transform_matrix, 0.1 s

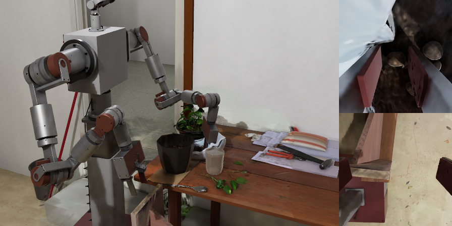R 382 -414 162, 26 3 -96, 0 -100 -3, 84. L 466 288 29, -16 11 -98, 49 -86 -17, 24. Camera 944 -1614 940, -32 88 -34, 94 34 0
right matrix: 0.965 0.003 0.263 0.382 -0.005 -1.000 0.031 -0.414 0.263 -0.031 -0.964 0.162; gripper: 0.084
left matrix: 0.859 0.487 -0.155 0.466 0.505 -0.856 0.109 0.288 -0.080 -0.172 -0.982 0.029; gripper: 0.024

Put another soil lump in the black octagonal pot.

right matrix: 0.965 0.003 0.261 0.382 -0.005 -1.000 0.030 -0.414 0.261 -0.030 -0.965 0.162
left gripper: 0.022
